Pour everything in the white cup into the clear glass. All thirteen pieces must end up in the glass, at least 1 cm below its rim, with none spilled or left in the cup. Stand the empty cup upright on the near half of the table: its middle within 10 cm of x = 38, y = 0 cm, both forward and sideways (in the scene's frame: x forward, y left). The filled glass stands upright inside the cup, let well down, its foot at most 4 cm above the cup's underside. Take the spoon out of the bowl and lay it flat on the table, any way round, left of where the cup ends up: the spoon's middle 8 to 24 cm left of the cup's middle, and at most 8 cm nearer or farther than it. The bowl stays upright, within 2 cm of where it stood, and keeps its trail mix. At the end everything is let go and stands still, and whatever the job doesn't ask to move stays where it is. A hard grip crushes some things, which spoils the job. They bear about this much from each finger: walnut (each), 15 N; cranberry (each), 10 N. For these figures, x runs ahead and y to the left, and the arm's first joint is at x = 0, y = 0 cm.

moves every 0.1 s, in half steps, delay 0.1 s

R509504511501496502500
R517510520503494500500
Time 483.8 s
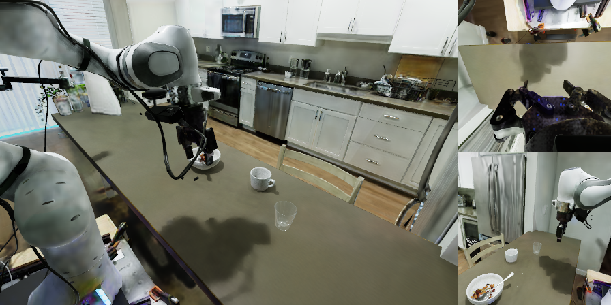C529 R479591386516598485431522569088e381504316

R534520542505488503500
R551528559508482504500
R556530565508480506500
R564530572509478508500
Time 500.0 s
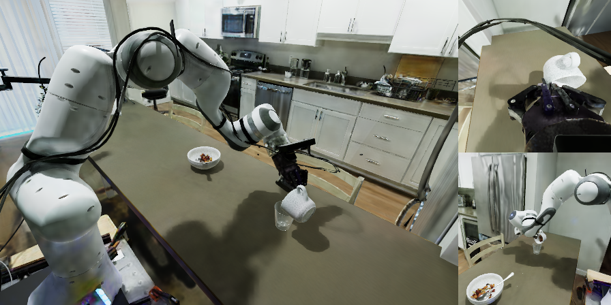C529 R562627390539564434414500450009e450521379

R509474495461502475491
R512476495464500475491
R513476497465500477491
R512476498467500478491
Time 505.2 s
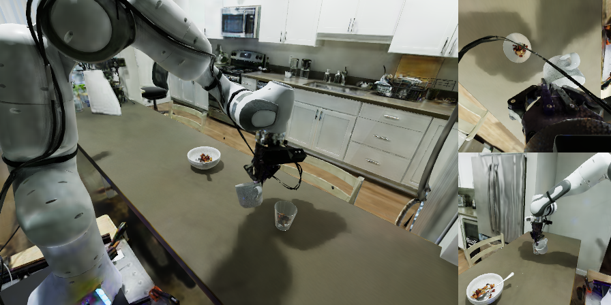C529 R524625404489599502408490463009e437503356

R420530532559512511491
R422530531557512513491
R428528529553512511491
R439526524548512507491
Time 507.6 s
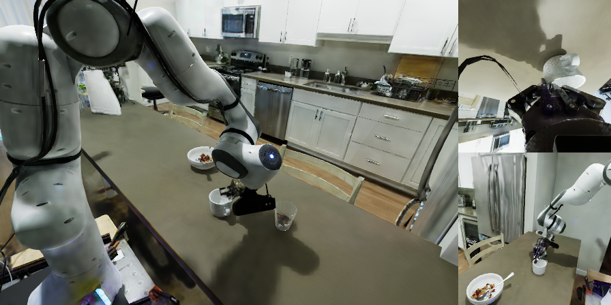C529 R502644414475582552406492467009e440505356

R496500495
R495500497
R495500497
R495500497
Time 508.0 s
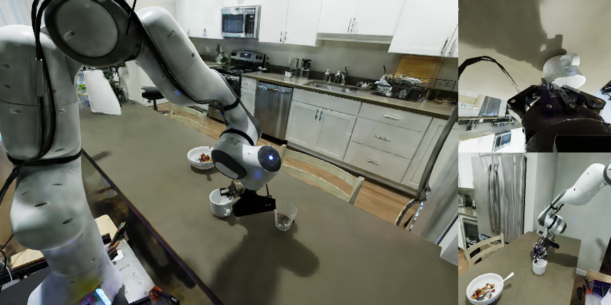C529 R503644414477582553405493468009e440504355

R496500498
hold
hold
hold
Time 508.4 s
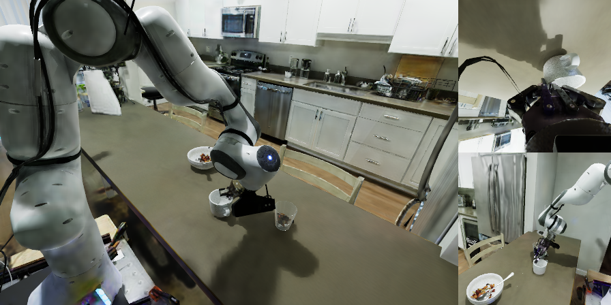C529 R502644414477582553405493468009e440504355

hold
R498500501498498501521
R498500501498498501521
R498500501498498501521
R500500500498498501513
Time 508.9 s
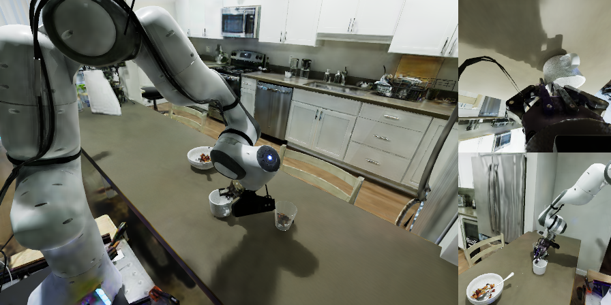C529 R502644414477582553405493468022e440504355

hold
hold
hold
hold
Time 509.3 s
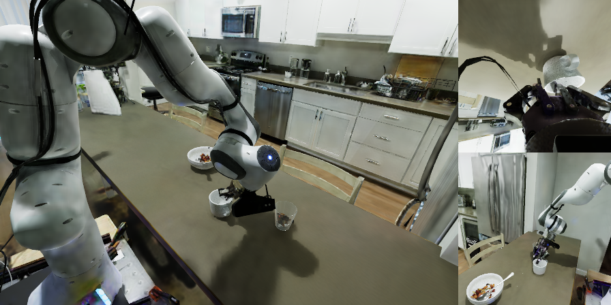C529 R502644413476582552406493468030e440504355

hold
hold
hold
hold
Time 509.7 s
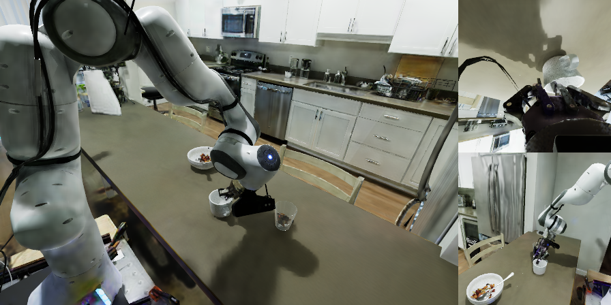C529 R502644413476582552406493467030e440504355

R501486502501502502515
R501476502500502500515
R506446498500500500513
R511418494499500498500
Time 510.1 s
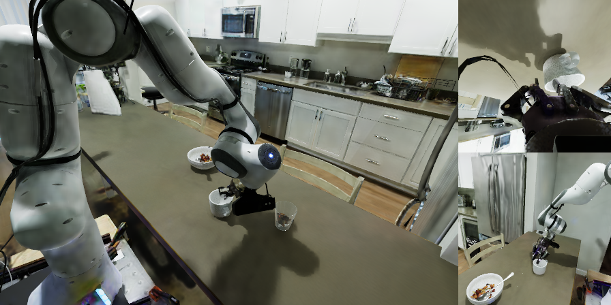C529 R502642414476582552406492468043e439504355

R538410484490500498500
R562412475481500495500
R581438469475498495500
R590466467473498496500
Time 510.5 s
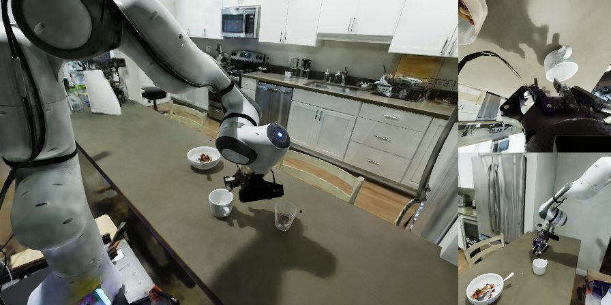C529 R508631411476586546406492467045e435502351

R595490468472498497500
R576506476479498499500
R580514478479498499500
R586514478476498499500
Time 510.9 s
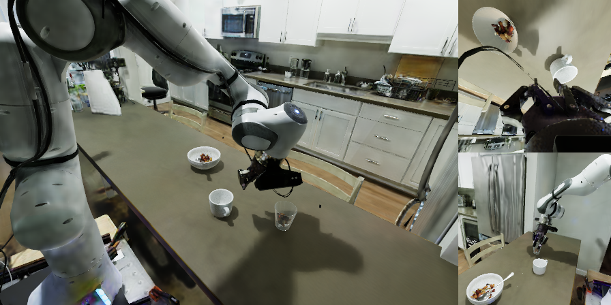C529 R519626407479592534406490468045e437503352

R598512474472496497500
R583508481479498499500
R586508481479498499500
R589510479476498499500
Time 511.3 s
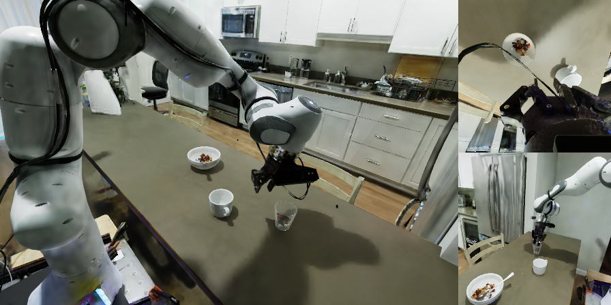C529 R531626402480596522406488468045e444506356

R596508475473496499500
R583510484477496498500
R576512489480496498500
R568512491482496500500
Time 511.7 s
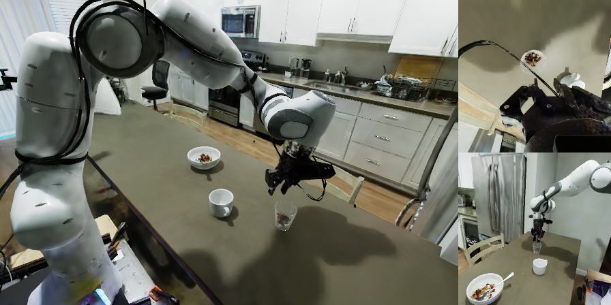C529 R542625398482598509406485469045e450510359

R560510492484498500500
R556510495487498500500
R549510496490498500500
R540510498490498500500
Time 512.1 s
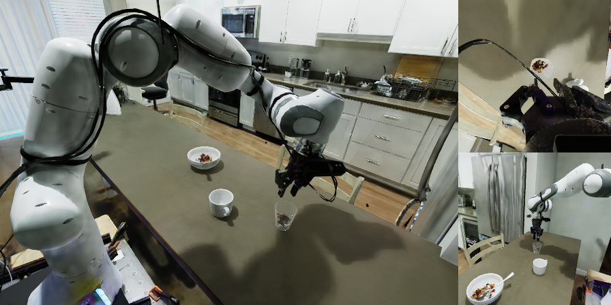C529 R549625395483598501406484469045e454515362

R530512501493498501500
R527510504496498501500
R525510502496498501500
R525510502496498501500
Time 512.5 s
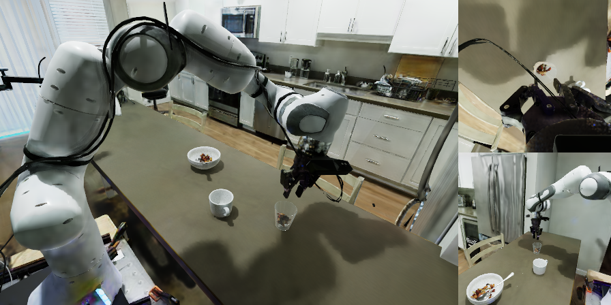C529 R553625394483598497406483470045e457517364

R527510501493498501500
R521510503
R517512504
R512512508
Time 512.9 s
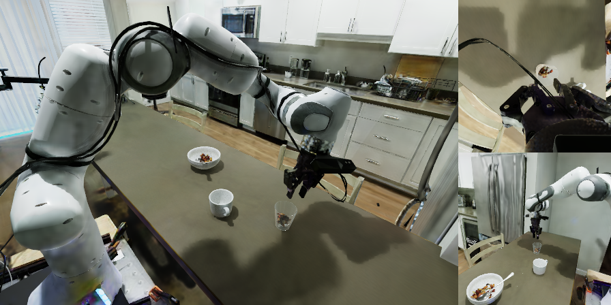C529 R556625393483598494406482470045e459519364

R509512508
R506510508
R506510508
R505510506
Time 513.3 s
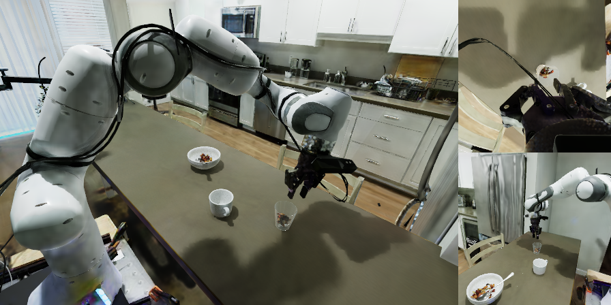C529 R556625393483598494406482470045e459520365

R502508506
R501504504
R499500506
R498498504
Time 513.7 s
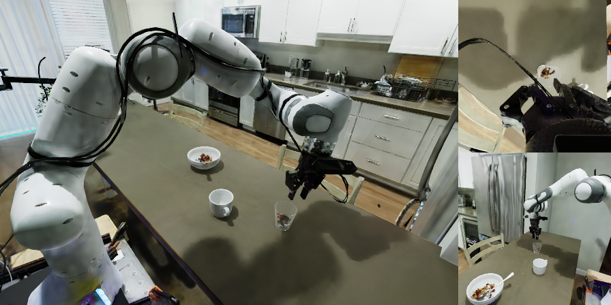C529 R557627394483598493406481470045e460521366

R498498504
R497498503
R497500503
R497500503
R497500503
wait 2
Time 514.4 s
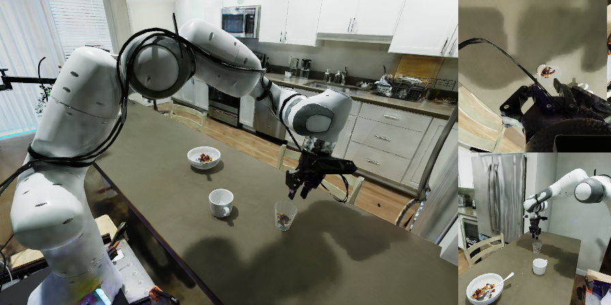C529 R557627394483598493407482470045e460521366

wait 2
R497508500
R497518500
R496534501
R497546503
R501552502
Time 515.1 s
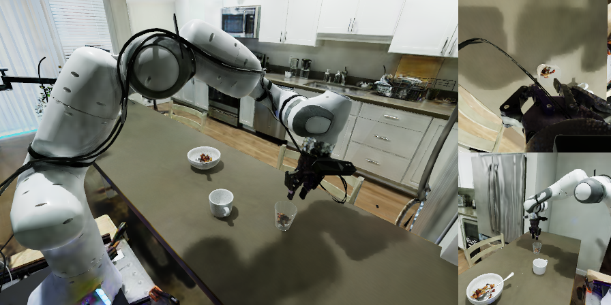C529 R556628394482598494407480469045e461521366

R507546502
R508540501
R510534502
R510530502503500495500
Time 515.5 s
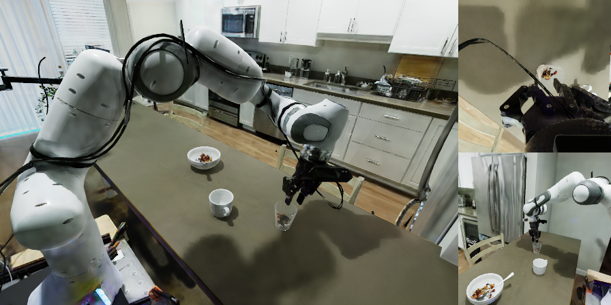C529 R555634394480598493407479470045e462523367

R510528502503500495500
R510528500503500495500
R510526500
R510524500
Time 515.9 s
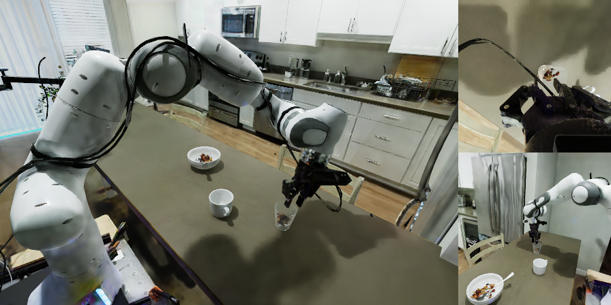C529 R555637395480598493407479469045e463524367

R508520501
R510516502
R510512502
R510510502
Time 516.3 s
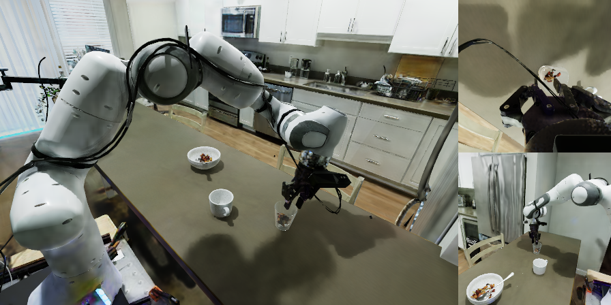C529 R555638394480598494407479469045e463524367

R508510501
R508510501
R507508499
R504506499
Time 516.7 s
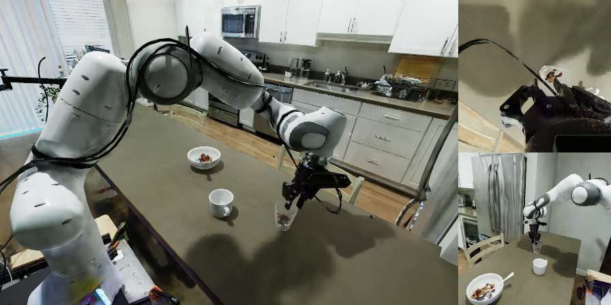C529 R556639395482598494407481469045e463524367

hold
hold
hold
hold
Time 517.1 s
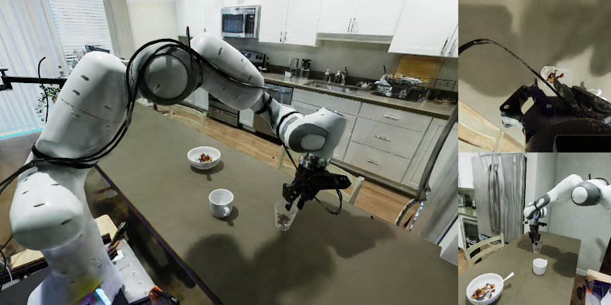C529 R557640395483598495407482469045e463524367

R500498500500500500460
R500498500500500500460
R500498500500500500460
R500498500500500500467
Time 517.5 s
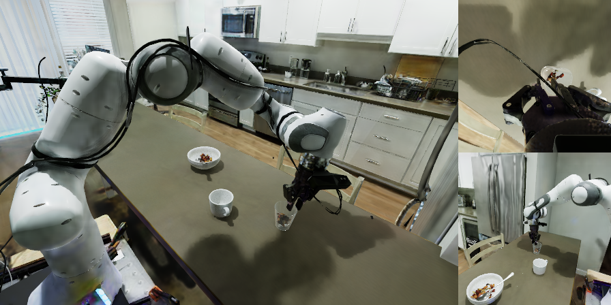C529 R557640395483598495407482469028e463524367

R500498500500500500476
R500498500500500500486
R500498500500500500495
R500498500500500500495
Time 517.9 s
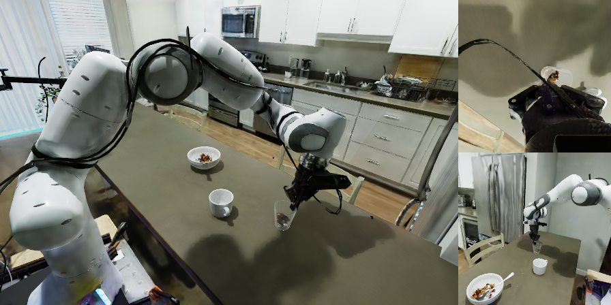C529 R557640395483598495407482469005e463524367

R500498500500500500495
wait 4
R500490500
R500480500
R487456503
R474432506
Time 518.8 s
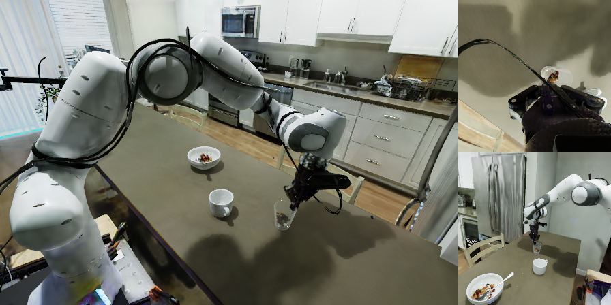C529 R557639395483598495407482469005e463524367

R440410516
R404398519
R371394523495502504495
R350396525493502504495
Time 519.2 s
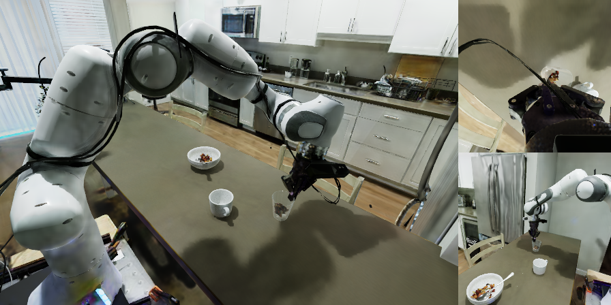C529 R552629398484599497407484468005e458518365

R378424512493502504495
R387446505494502502495
R395462498494504502495
R395470498493504501495
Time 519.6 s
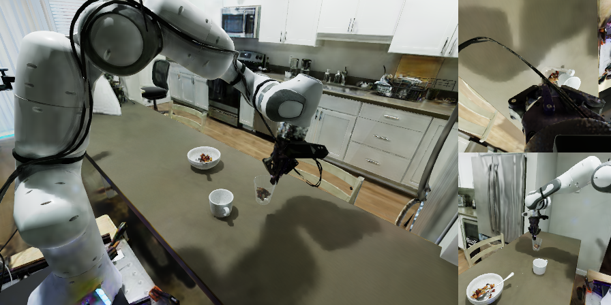C529 R537618404483599497407483467005e446509361

R418478498493504501495
R417482503493504498495
R413488507495504497495
R407492510495504497495
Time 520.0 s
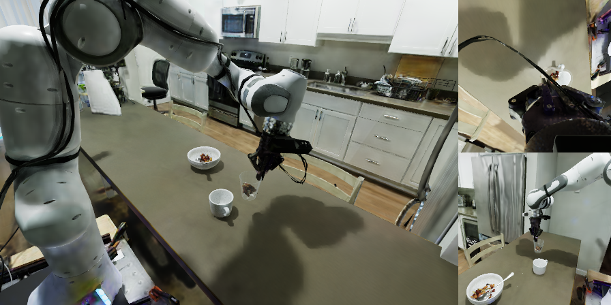C529 R525616406481598496407481468005e439504357

R421494508495504497495
R429492505496504495495
R439492501496504495495
R446494501496504495495
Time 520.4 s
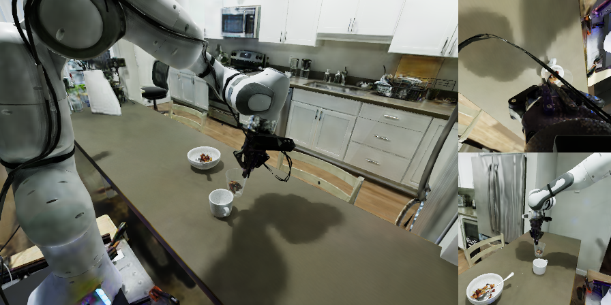C529 R513616409480598496407480468005e433502354

R452494501495504494495
R459494500495504494495
R466494500495504494495
R478494495496504495495
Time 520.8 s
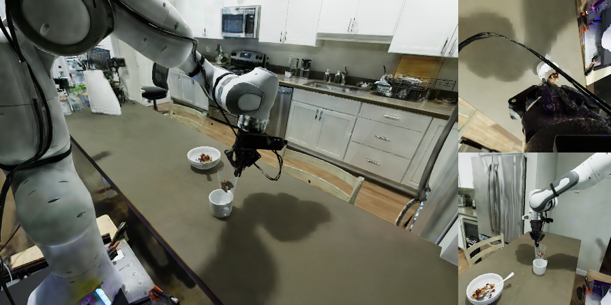C529 R506616410481598496407480469005e429500352

R482494494496504495495
R483494496496504495495
R482494497496504495495
R479494499496502495495
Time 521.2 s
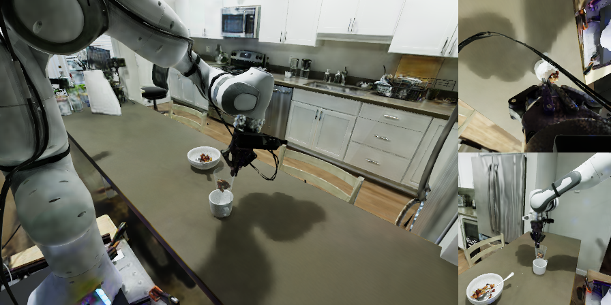C529 R504616411481598496407480469005e427499351

R482494500496502495495
R487494497496502495495
R493492495496504495495
R498492494496504495495
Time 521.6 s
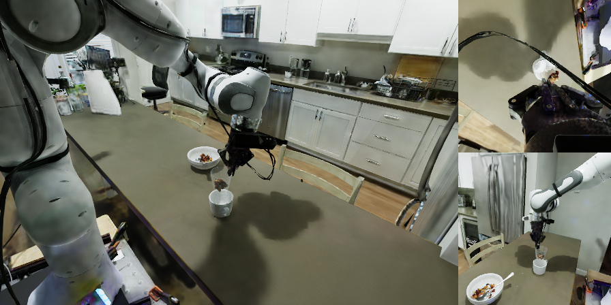C529 R501616411480598496407480468005e426499351

R499494493496504495495
R499494493496504495495
R498494494
R499496496
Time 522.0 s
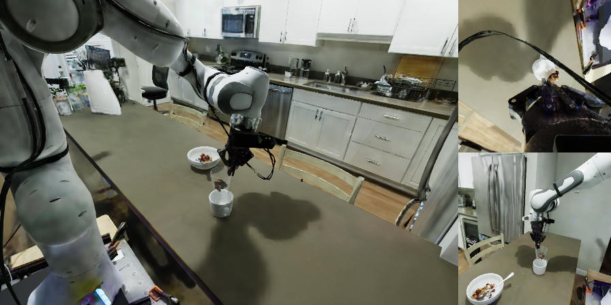C529 R501616411482598495407481470005e426499350

R500498497
hold
hold
hold
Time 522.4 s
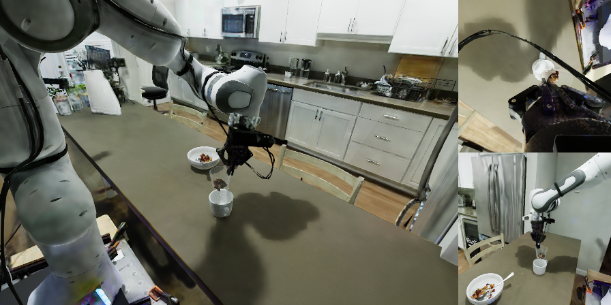C529 R501615411483598494406482471005e425499349

hold
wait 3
R501508502
R501516502
R501538502
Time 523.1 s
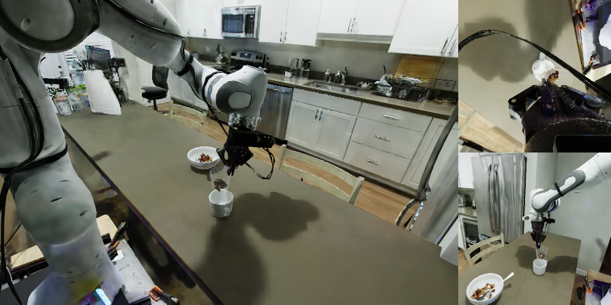C529 R501615410483598494406482471005e425499349

R501556502
R501572502
R501576502
R501568504
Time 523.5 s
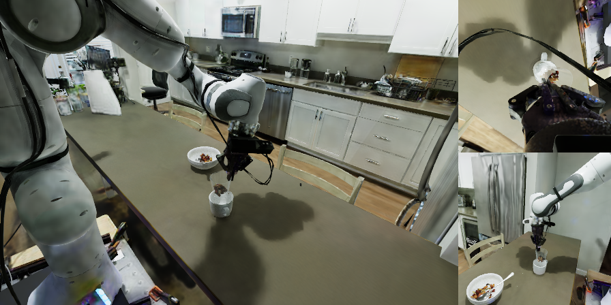C529 R501622410484598494406483471005e427499351

R502558506
R501546507
R499538508
R499532508
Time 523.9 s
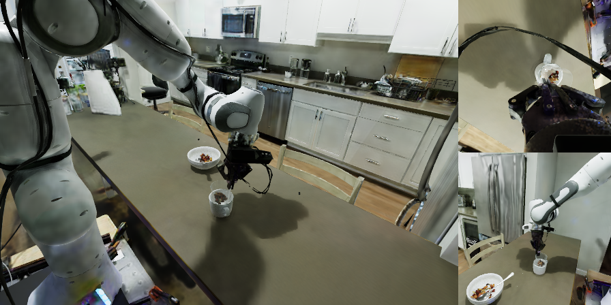C529 R501630409484598493406483471005e430501355

R498526510505498503495
R498524510505498503495
R495524509505498503495
R495524509504498505495
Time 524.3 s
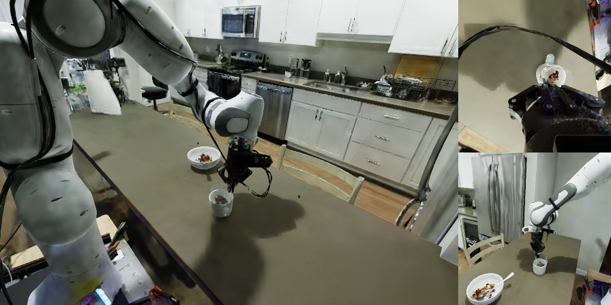C529 R501633409485599493406483471005e431502356

R495522509504500505495
R496518511504500505495
R496514511505500503495
R496510511505500503495
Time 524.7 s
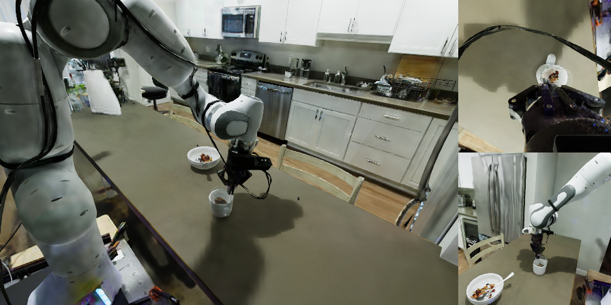C529 R501635409484598492406483471005e432502357

R495508509505498503495
R495506509504498505495
R495506509504498505495
R496506508
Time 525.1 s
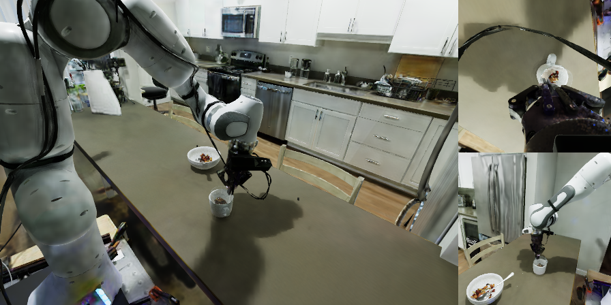C529 R501636410484599493406483471005e432502357

R498504507
R501502504
R503500503
R506498501
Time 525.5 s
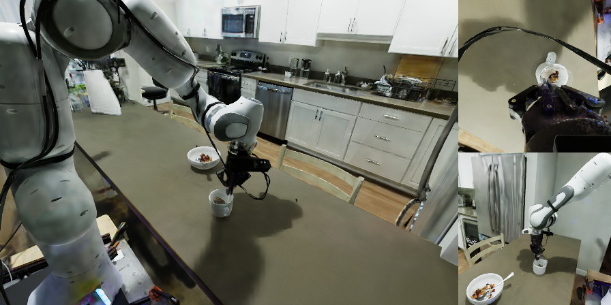C529 R500637410483598494406482470005e433502358

R506498501
R506498501
R504498499
hold
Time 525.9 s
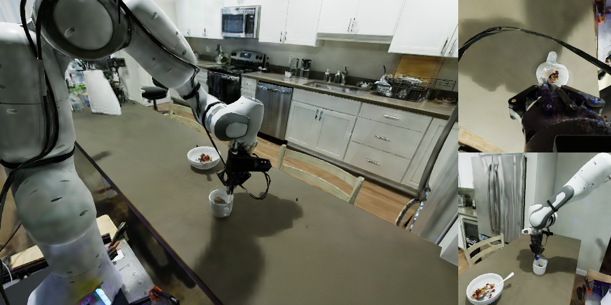C529 R501637411483598494406482470005e433502358

hold
hold
hold
hold
R499500498500500500525
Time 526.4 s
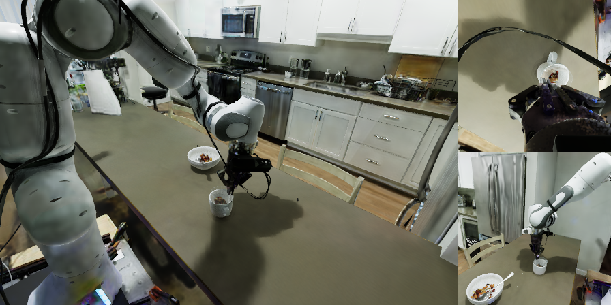C529 R501637411483598494406482470005e433502358

R499500498500500500525
R499500498500500500524
R497500497500500500515
R497500497500500500506
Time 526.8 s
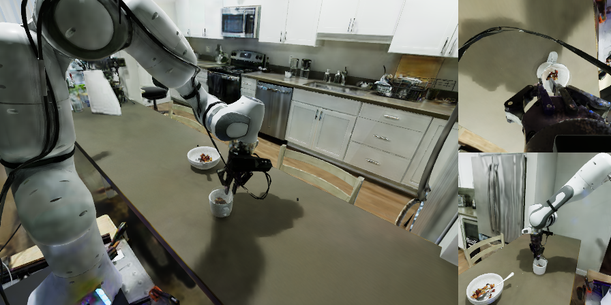C529 R501636411483598494406482470027e433502358

R496500498
R496500498
R496500498
R496500498
R496500498
R496500498
R496500498
R496488498500500500510
R499476498500500500510
R494450505497500500508
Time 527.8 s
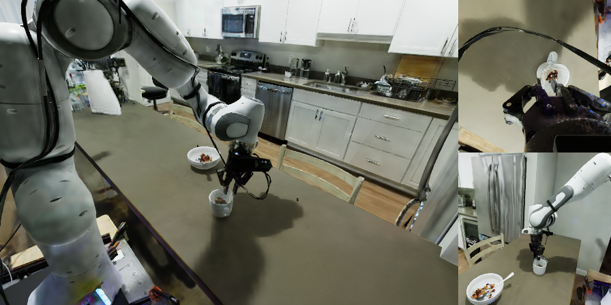C529 R501636411483598494406482470036e433502357

R489426512
R480426535492500494500
R471434555485500489500
R469454557484500487500
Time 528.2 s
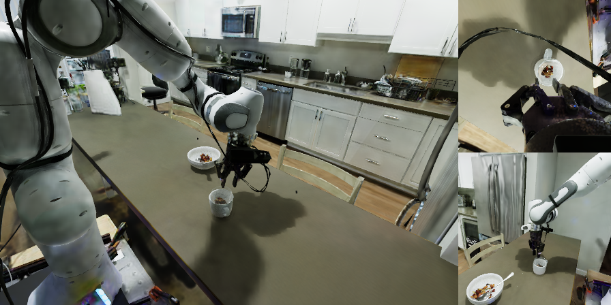C529 R499629414483598494407482469040e430501355

R465476568480500485500
R465490571477502485500
R467496576476502483500
R478500565480502485500
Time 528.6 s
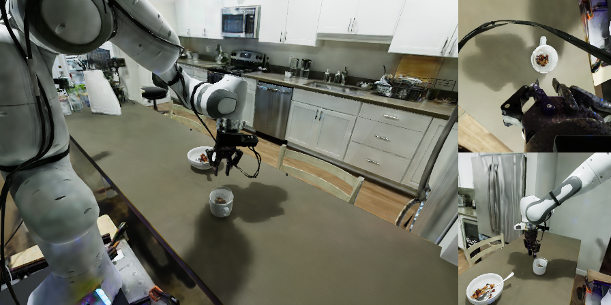C529 R492624423490599487406486469040e427500356

R479504569480502485500
R480506571477502485500
R477506582476502483500
R482506572480502485500
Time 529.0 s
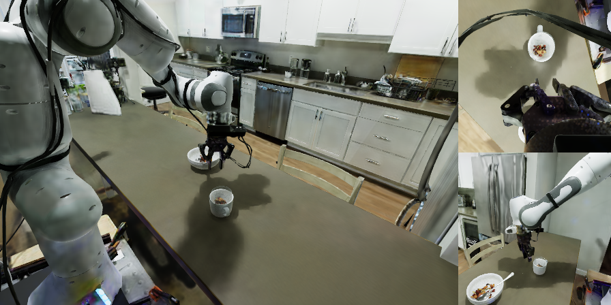C529 R486624433495598479405489469040e427502361

R481508578479502484500
R481506578478502482500
R479506585476500481500
R483506576480500482500
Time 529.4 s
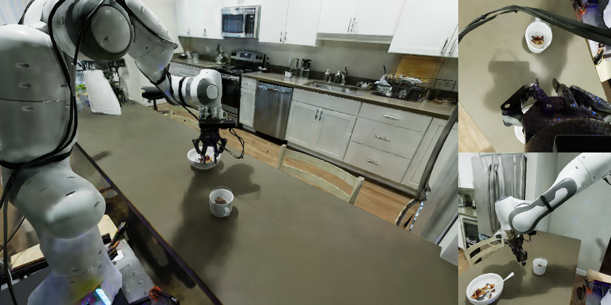C529 R480624443501596471405492469040e428505368

R485508572482502484500
R490508563484502484500
R496506558486502486500
R496504552486502486500
